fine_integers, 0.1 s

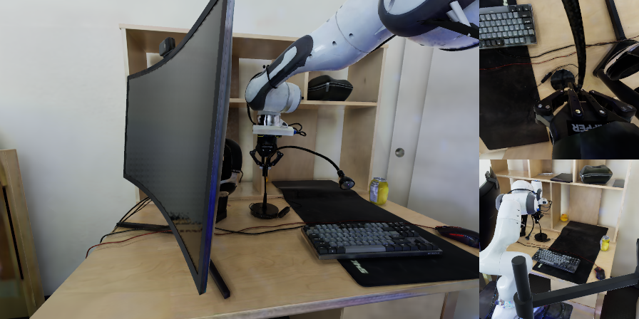R 716 203 185, -4 5 -100, 22 97 4, 8. Camera 21 417 362, 97 -16 -17, -16 -99 1
71648,20270,18465,-3432,-30762,-703,792

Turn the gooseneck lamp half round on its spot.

71755,20057,18075,-4680,-30514,-279,0
